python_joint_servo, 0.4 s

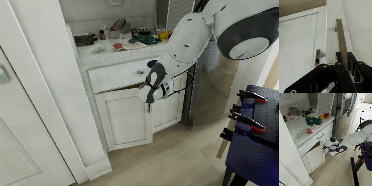R joints 38 83 -36 -87 56 170 20, 691 -39 -326, 33 -32 -89, 67 74 -2, 15. Camera 236 605 194, 55 -66 -51, -79 -61 -6
arm.servo_j([0.664, 1.454, -0.629, -1.523, 0.985, 2.972, 0.348])
arm.gripper.move(0.015)

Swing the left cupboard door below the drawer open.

arm.servo_j([0.836, 1.390, -0.679, -1.644, 0.983, 2.792, 0.651])
arm.gripper.move(0.000)
